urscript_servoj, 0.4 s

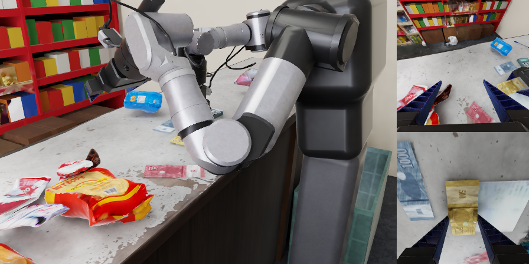R joints -86 -25 68 -77 -79 84 67, 383 21 20, -1 0 -100, -100 -4 1, 65. L joints -14 46 29 -131 60 88 82, 439 309 208, 77 -25 -59, -27 -96 4, 103. Camera -203 936 470, 48 -79 -39, -85 -52 1
servoj([-1.4986, -0.4430, 1.1854, -1.3458, -1.3799, 1.4736, 1.1716]) # right
rq_move(96) # right
servoj([-0.2526, 0.8015, 0.5001, -2.2820, 1.0476, 1.5330, 1.4388]) # left
rq_move(0) # left

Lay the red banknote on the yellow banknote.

servoj([-1.5190, -0.4589, 1.1699, -1.3630, -1.3996, 1.4982, 1.1739]) # right
rq_move(56) # right
servoj([-0.2992, 0.8937, 0.3597, -2.3672, 1.0051, 1.7135, 1.0670]) # left
rq_move(3) # left
